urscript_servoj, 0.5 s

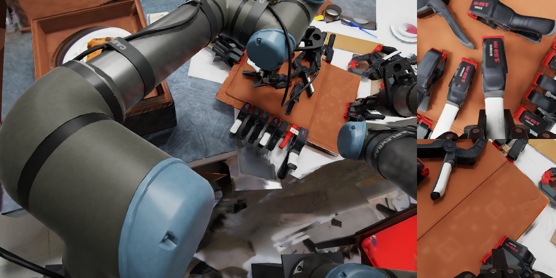R joints -98 -92 -136 -12 95 -28, 474 -487 117, 52 1 -86, 30 -94 18, 0. L joints -125 -127 -69 -71 96 58, 551 -210 142, 8 3 -100, -100 5 -8, 20. Camera 82 -17 768, 41 -3 -91, -4 -100 2
servoj([-1.7120, -1.6067, -2.3788, -0.2155, 1.6542, -0.4838]) # right
rq_move(255) # right
servoj([-2.1736, -2.2131, -1.2017, -1.2453, 1.6681, 1.0097]) # left
rq_move(198) # left

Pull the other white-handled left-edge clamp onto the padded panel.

servoj([-2.1735, -2.2338, -1.2423, -1.1835, 1.6681, 1.0096]) # left
rq_move(254) # left
